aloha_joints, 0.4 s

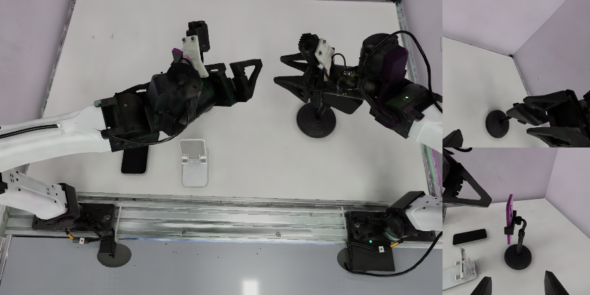R joints 36 71 52 0 -31 -14, 262 -96 305, 34 90 -27, 94 -33 6, 45. L joints -69 84 72 -5 -28 -50, 238 1 350, 74 -62 -25, -36 -68 63, 95. Camera -143 17 886, 37 2 -93, 3 -100 -1
[-1.206, 1.467, 1.257, -0.086, -0.494, -0.866, 1.00, 0.637, 1.231, 0.915, 0.008, -0.546, -0.236, 0.48]

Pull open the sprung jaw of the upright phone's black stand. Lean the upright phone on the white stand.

[-1.160, 1.466, 1.264, -0.160, -0.525, -0.691, 1.00, 0.798, 1.384, 0.861, 0.475, -0.365, -0.117, 0.48]
